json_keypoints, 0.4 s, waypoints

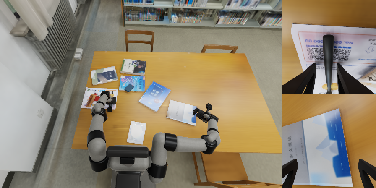R 416 -552 106, 57 7 -82, -39 -86 -34, 89. L 549 219 16, 23 2 -97, -5 100 0, 31. Camera -117 -45 1287, 52 -1 -85, 2 -100 2
{"right": {"points": [347.0, -560.5, 204.3, 436.7, -505.4, 124.8, 394.5, -599.1, 87.5]}, "left": {"points": [521.1, 217.2, 132.6, 547.8, 244.7, 16.0, 550.5, 193.8, 15.8]}}

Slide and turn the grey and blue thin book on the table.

{"right": {"points": [346.8, -562.0, 203.2, 436.4, -507.1, 123.4, 393.8, -600.8, 86.2]}, "left": {"points": [520.1, 218.4, 145.1, 546.6, 246.2, 28.4, 549.9, 193.7, 28.5]}}
